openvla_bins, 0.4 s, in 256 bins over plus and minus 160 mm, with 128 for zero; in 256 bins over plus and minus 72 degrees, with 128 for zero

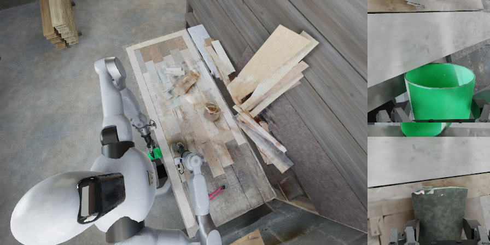R -51 187 1000, -36 -12 92, -16 -97 -19, 55. L -222 247 1004, 27 90 36, 3 36 -93, 74. Camera 1044, 0 -30 -95

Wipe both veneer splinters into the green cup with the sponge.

95 136 125 129 129 130 44 128 128 128 128 128 128 95
